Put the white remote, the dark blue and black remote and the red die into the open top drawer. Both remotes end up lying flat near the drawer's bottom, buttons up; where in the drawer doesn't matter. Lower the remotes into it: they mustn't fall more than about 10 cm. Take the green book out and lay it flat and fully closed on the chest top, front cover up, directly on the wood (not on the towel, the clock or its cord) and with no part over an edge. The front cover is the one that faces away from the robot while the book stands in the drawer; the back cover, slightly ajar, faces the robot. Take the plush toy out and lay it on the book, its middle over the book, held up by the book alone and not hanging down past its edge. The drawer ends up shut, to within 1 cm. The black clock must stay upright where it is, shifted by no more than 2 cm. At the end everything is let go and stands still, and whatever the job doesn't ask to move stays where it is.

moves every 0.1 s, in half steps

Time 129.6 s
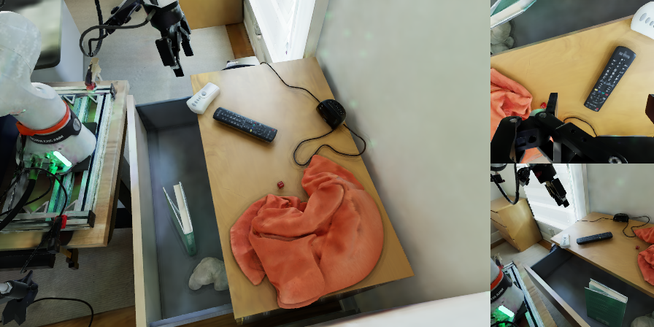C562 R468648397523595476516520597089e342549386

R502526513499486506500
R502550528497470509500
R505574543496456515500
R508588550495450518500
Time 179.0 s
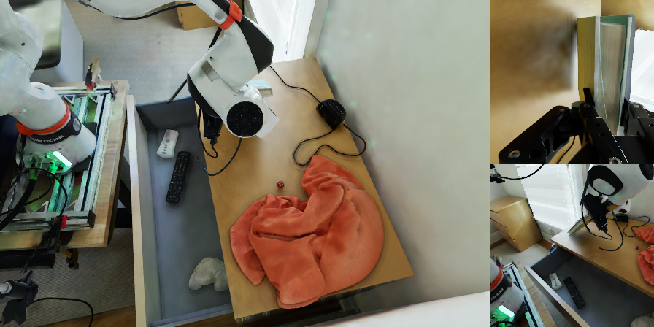C562 R504675402500566575499425566026e415553375

R504504512504500502537
R498500511502498503537
R496500512503500505537
R495500511503500505528
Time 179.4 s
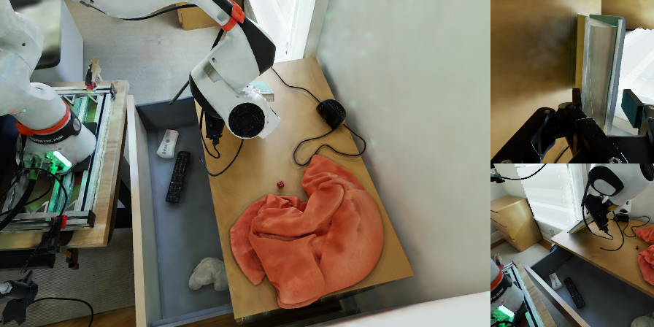C562 R505675402501565576498424565047e416554375

R494502512503500505515
R492502510
R492502510
R492502510
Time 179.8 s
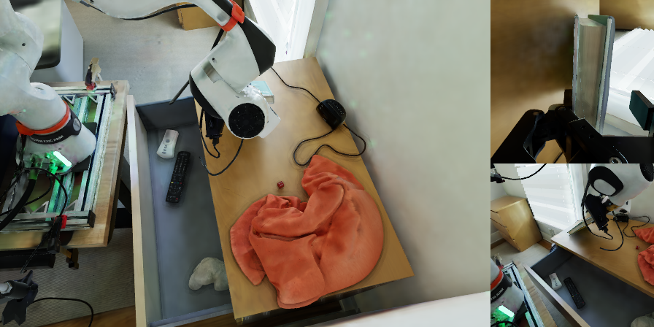C562 R505675403501565576498424565063e416554375

R496504508
R496504505
R498504504
hold
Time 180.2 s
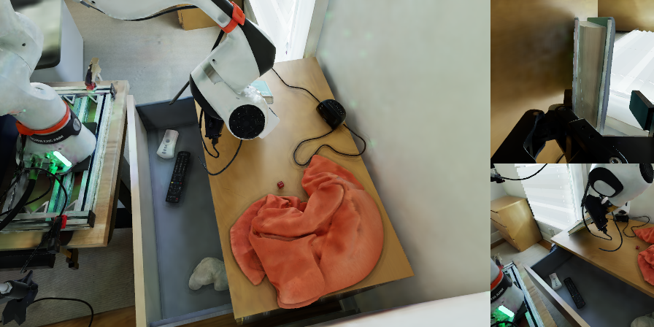C562 R504675404499564577499423564063e416554375

hold
R502524496
R502552492
R503576486
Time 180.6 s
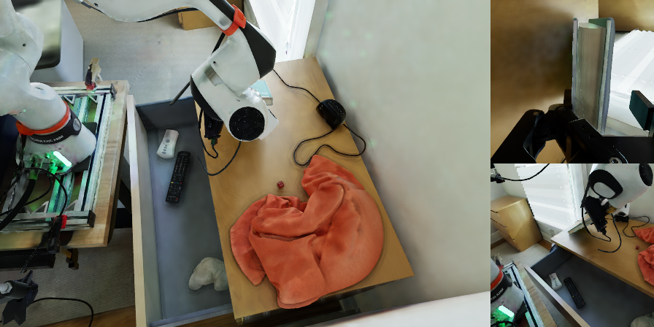C562 R503677404499564577500423564063e417555374

R505594479
R509602474
R511602473498498494500
R513598469498498494500
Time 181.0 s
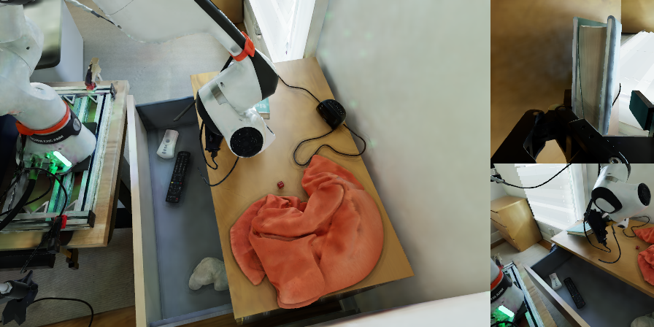C562 R502692402498564577502423564063e426561374

R513588469498498494500
R513562474498500494500
R514536464499500491500
R513514455499500491500
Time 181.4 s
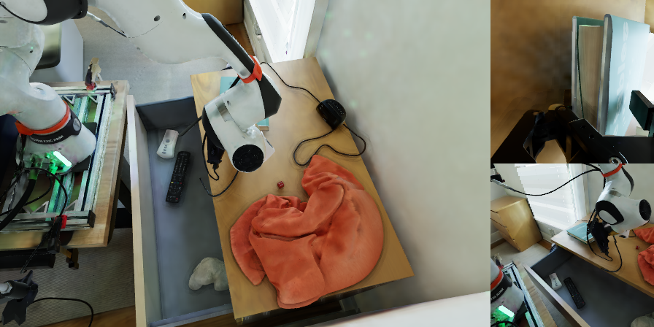C562 R503703399497564577503423564063e433567372

R512502448499500491500
R510496454499498491500
R504494456497498492500
R499496460498496494500
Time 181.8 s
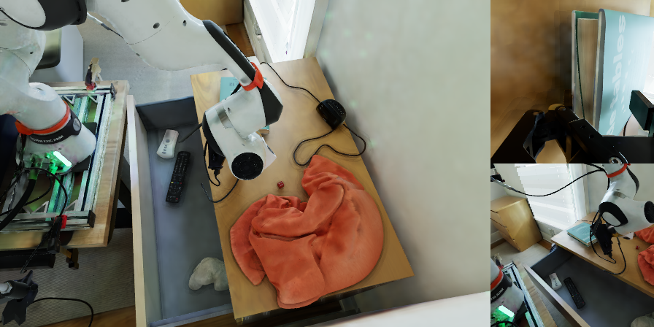C562 R504703395500564577503423564062e433568370

R497496461498494494500
R494498460499494496500
R493498459498492497500
R492500457498492497500
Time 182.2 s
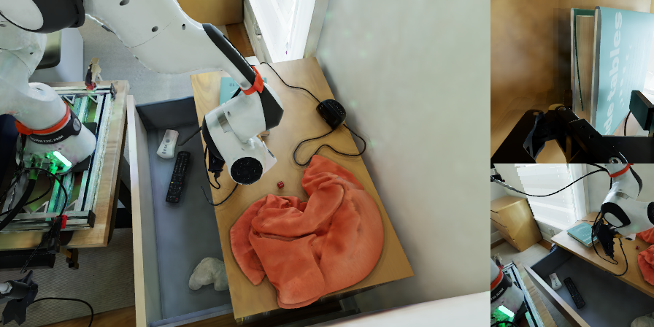C562 R505703392501563577503423563062e433568369

R490500458498492497500
R488500465498490497500
R486502469495490496500
R484506470495490496500
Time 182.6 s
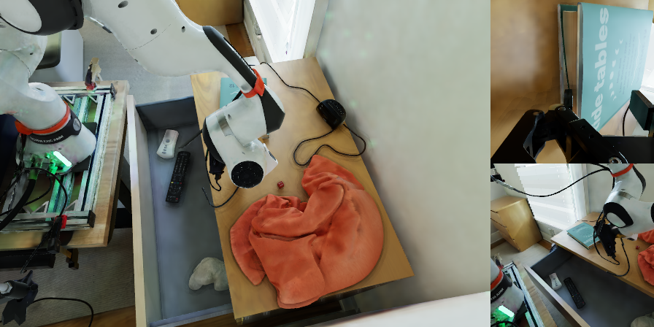C562 R506702391502563578503422563062e433569368

R482508471493490497500
R482508471494490499500
R486506476496492498500
R491502484
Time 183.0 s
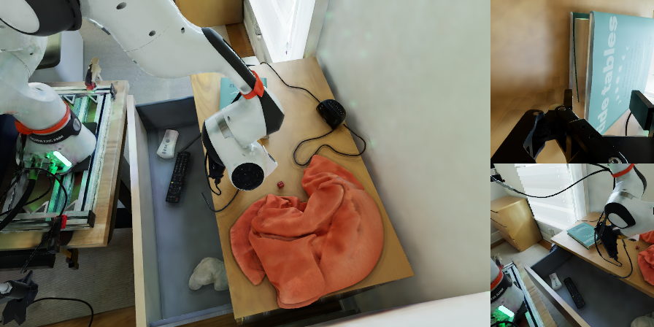C562 R505702388500564577500423564062e433569367

R495502493
hold
hold
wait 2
R500470483
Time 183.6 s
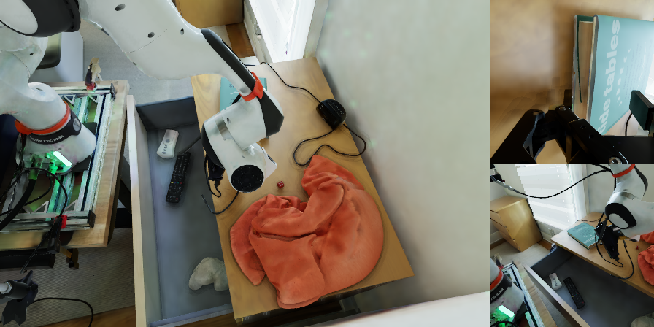C562 R504702387499564577499423564062e433568367

R499438464497500499500
R486438437489504498500
R475444418483508497500
R460456414481510496500
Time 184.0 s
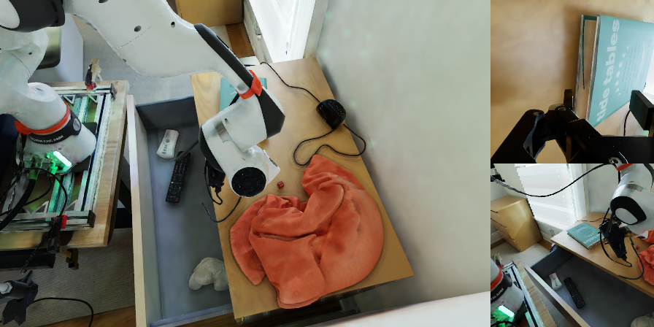C562 R504697378499568573496427568062e430565366

R447474417476510497500
R441490419472510495500
R440500420471508493500
R452498448478506493500
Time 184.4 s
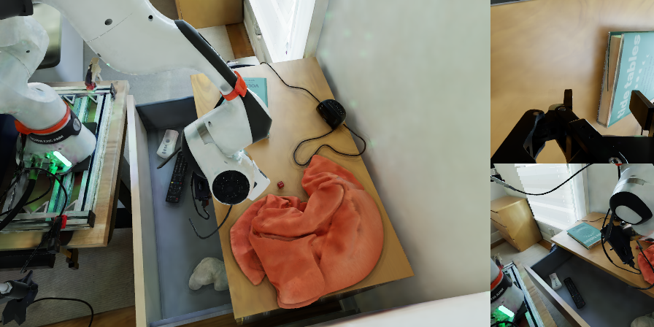C562 R498696365503576565497435576062e424561365

R452498445478506493500
R452498438477506492500
R448500424473506489500
R453496443480506492500
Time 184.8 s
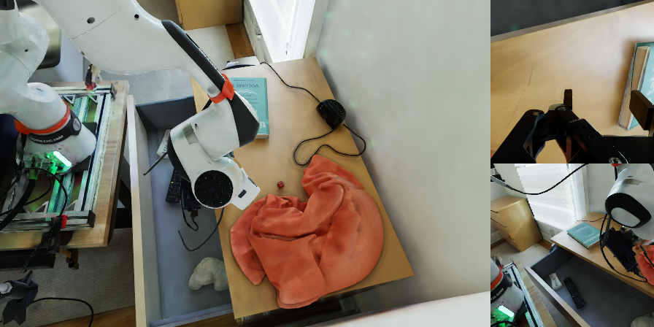C562 R493698355506583556496444583062e421558365

R450494442479506490526
R448494436477506492526
R445496424472506491526
R452492445480506492513
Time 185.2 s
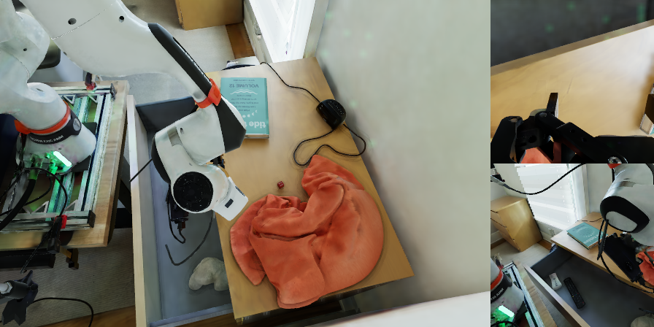C562 R488700344510588547496454588088e417556364

R451492444479506490500
R451494439477506492500
R444498427472506491500
R454494447480504492500
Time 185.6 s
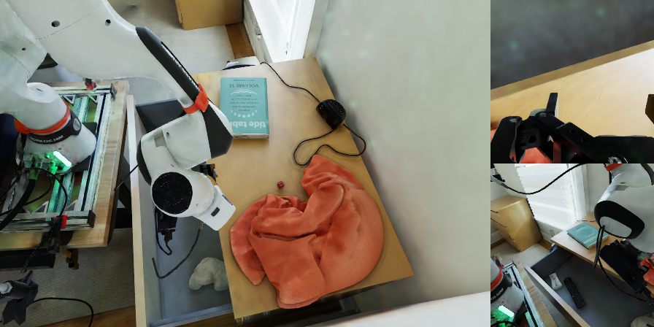C562 R483701334513592537496464593088e415555363

R450494445480504492500
R450494438477504492500
R445496424473506489500
R452492445480504492500
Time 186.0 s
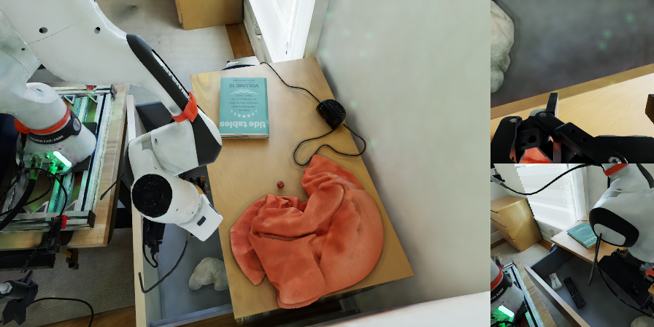C562 R479703324516595528496473596088e413554362

R452498445480506492500
R456502440479506490500
R454510430476508490500
R463506450482508491500
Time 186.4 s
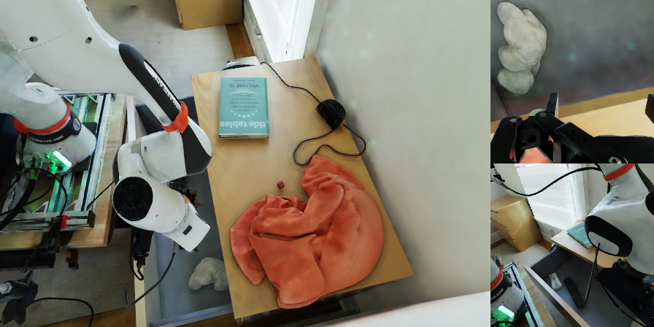C562 R474704314519597517495483598088e412554361

R469524451484508491500
R476542448484508491500
R477560438482508491500
R481552452485508496500
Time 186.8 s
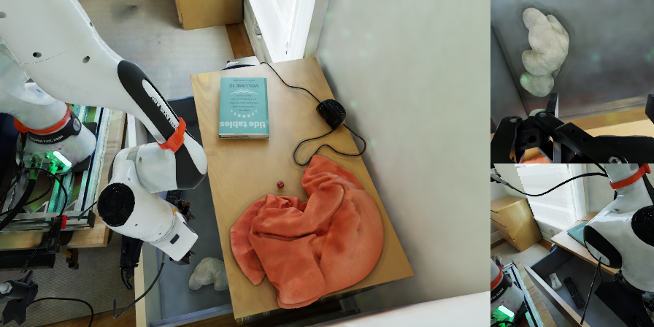C562 R469709305523597509495492600088e415556358

R493562454489508498500
R505570455491508497500
R513582452489508495500
R508566463492508496500
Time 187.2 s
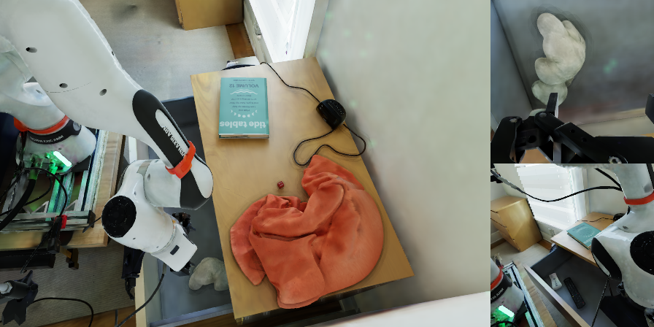C562 R469718300524597506496495600088e421563352

R509574464494508499500
R514578468494508499500
R517580469494508499500
R515566475494508499500
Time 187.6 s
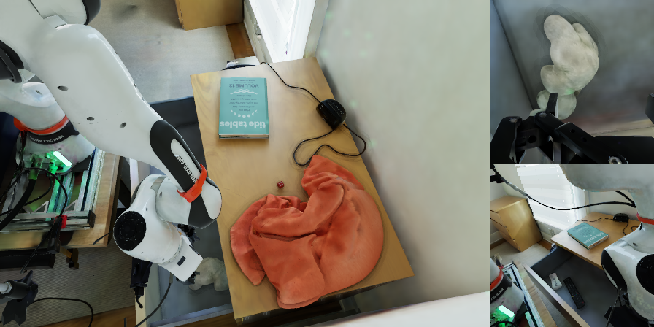C562 R471729297524597505496496600088e427571346

R510562476496508498500
R508552477496508498500
R508544480495508496500e521540481
R506536481494508499500
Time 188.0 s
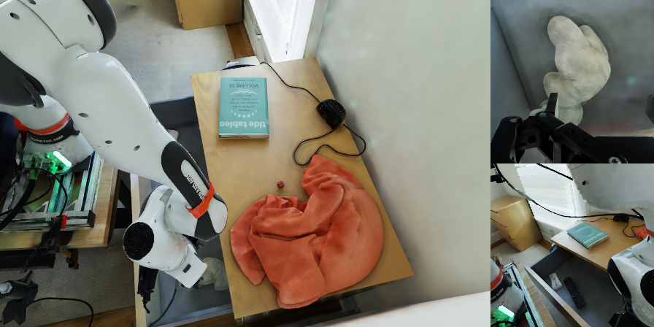C562 R473737295524597506496495600088e431578342

R506530484494508499500
R503524486494508499500
R501522487494508499500
R499520488494508499500
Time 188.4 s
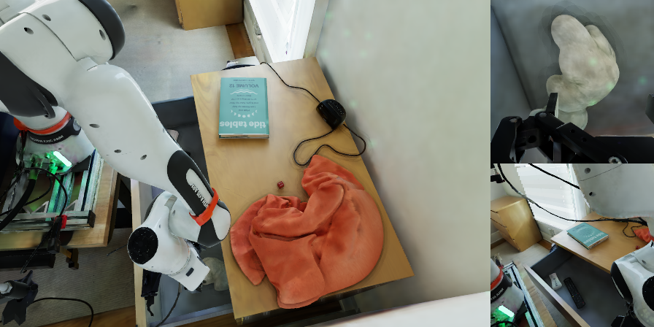C562 R475741294525597505496496600088e433582340

R499518488494508499500
R498518490496508501500
R496512491496508501500
R495508493496508501500
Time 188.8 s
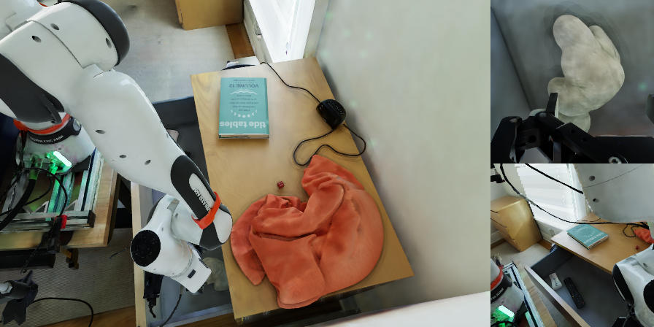C562 R475744293524597505495496600088e434584340

R495502493494508499500
R494500495494508499500
R494498495494508499500
R492498496496508501500
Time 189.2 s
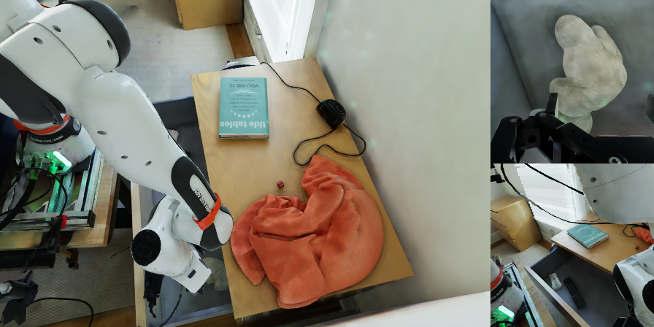C562 R475744292525597504496497600088e434585340

R493500497497508499500
R494500499
R496500501
R496500501
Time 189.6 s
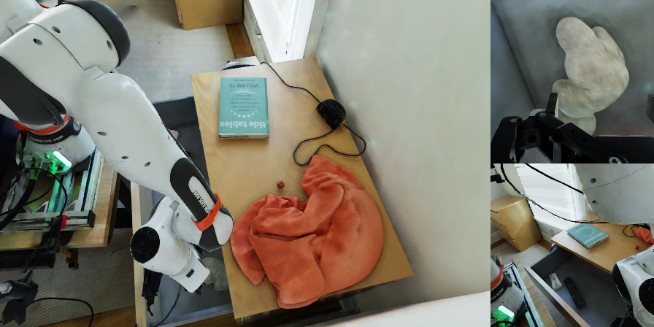C562 R475744292525597502500498600088e434585339

R496498501
hold
hold
R499498503
R499498503
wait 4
R505528504
R511556505
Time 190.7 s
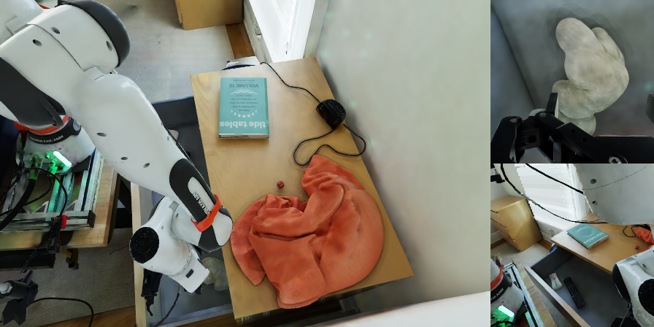C562 R475744292525597502500498600088e434585339

R515568504501498502500
R522590497
R528602488
R531606486
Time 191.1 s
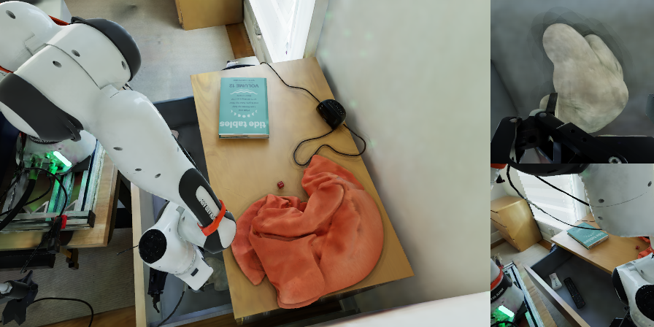C562 R476755295524597504498496600088e437593337

R527584483
R522560482
R519536482
R517518483499500498460
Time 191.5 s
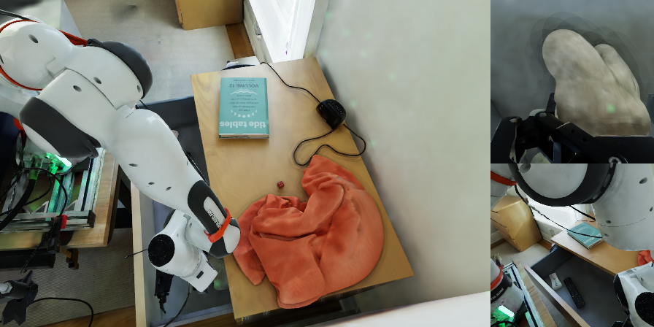C562 R477764295523597504498496600088e440602336

R516508484499500498460
R514504485499500498460
R511506488499500498460
R509506489499500498460
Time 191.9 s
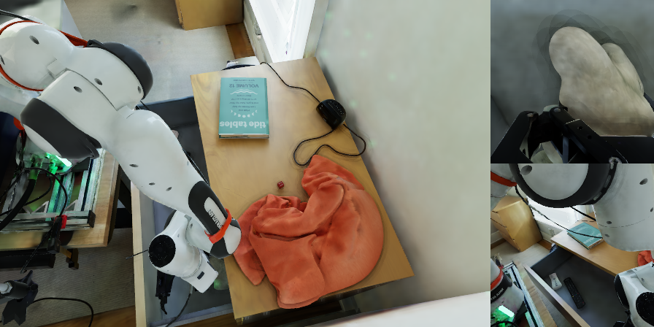C562 R478764295523597504498497600070e440602335

R509506489499500498460
R509506489499500498460
R506508491
R503508493
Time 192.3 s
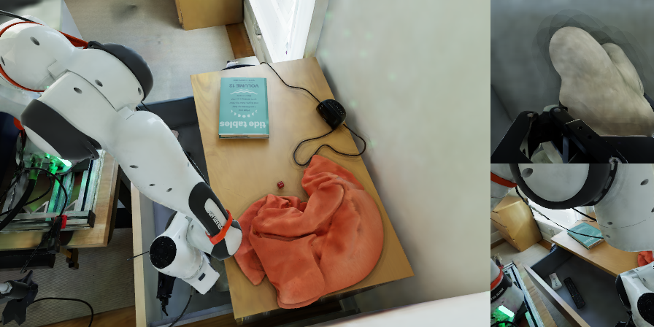C562 R479764293524597503498497600070e440603335

R501506497
R500506500
R493486500
R490466500
R483440500
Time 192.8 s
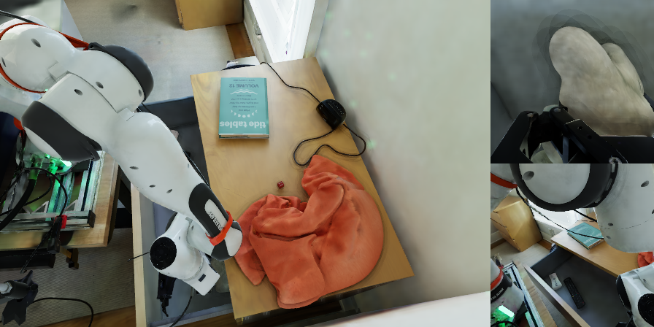C562 R479764293524597503499497600070e440603335

R477416499
R475420503
R476432512
R478450518
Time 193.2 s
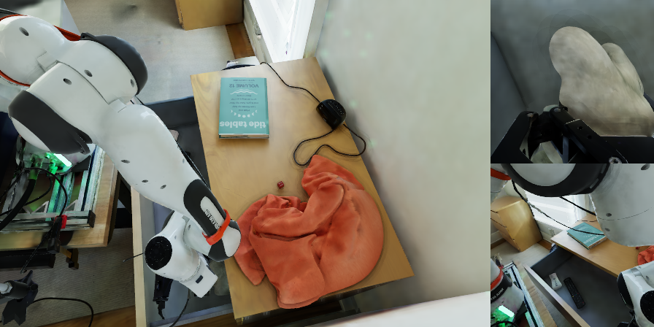C562 R479758290525597501499499600070e439598335

R479464522
R480472521505498504490
R482474520
R485474517
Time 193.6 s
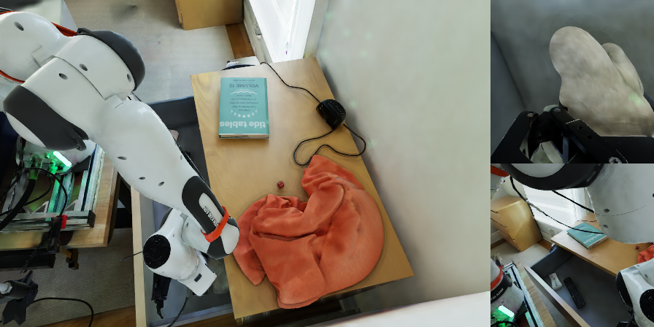C562 R478756291525597502498499600070e438596336

R489478515
R492486510
R495496506
R499504503
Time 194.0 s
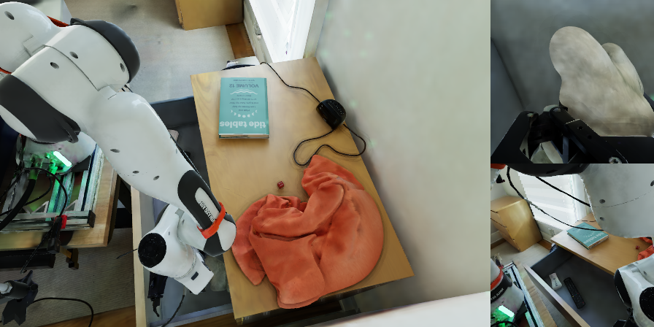C562 R476752293524597504499496600070e437592337

R501508502
R503510498
R502508496
R501508494
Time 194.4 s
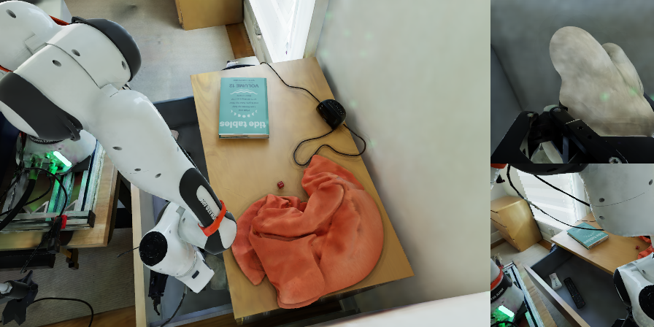C562 R476753293524597504498496600070e437592337

R501508494
R501508494
R504508495
R504506495
R505504494
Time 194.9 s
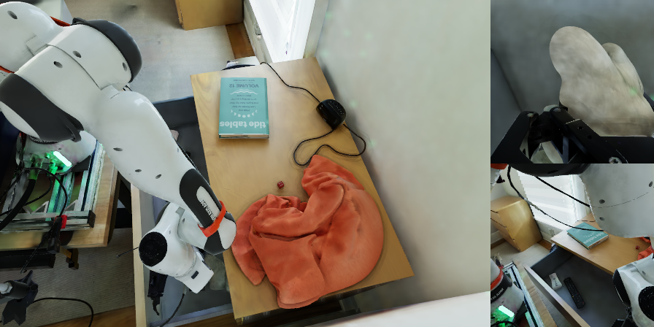C562 R476753293523597504498496600070e437593337

R505504494
R505502494
R502502496
hold
